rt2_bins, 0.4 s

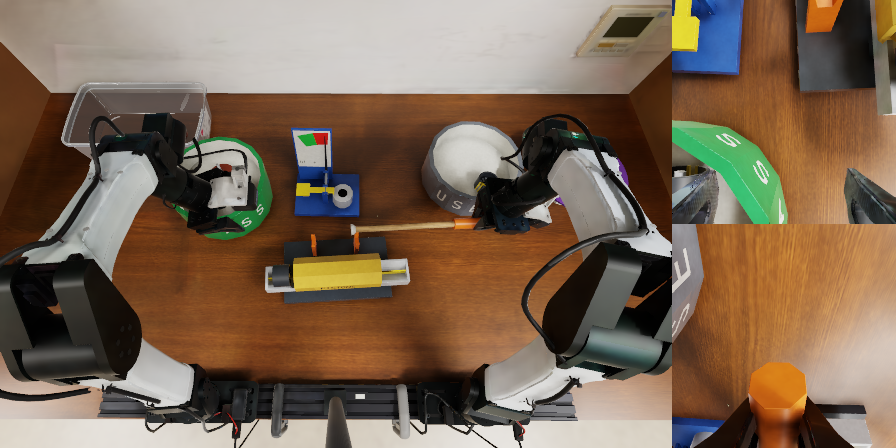R 329 -279 124, 0 25 -97, -100 -7 -2, 20. L 334 194 147, 6 -49 -87, -100 -4 -5, 62. Camera 43 1 785, 39 1 -92, 1 -100 0

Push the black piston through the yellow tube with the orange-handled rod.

0 124 172 123 130 128 128 233 86 115 126 147 126 134 84
